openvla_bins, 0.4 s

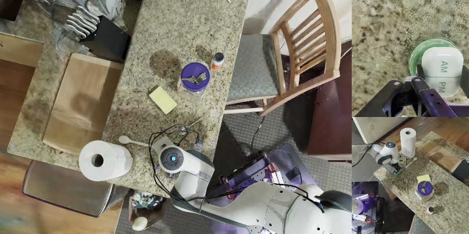R -7 186 1111, 2 18 98, -18 97 -17, 45. Camera 1166, 0 -17 -99

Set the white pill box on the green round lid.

128 128 128 128 128 128 14
